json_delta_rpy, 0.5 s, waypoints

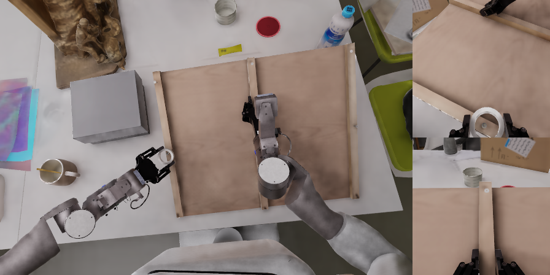R 439 -136 156, 92 0 -40, 0 -100 -1, 20. L 303 137 155, 55 -70 -45, -83 -47 -30, 44. Camera 157 -32 851, 26 7 -96, -10 -99 -9

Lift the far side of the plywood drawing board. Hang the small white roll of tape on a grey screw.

{"right": {"grip": 0.00}, "left": {"position": {"x": 6.5, "y": -0.4, "z": -22.9}, "grip": 0.47}}
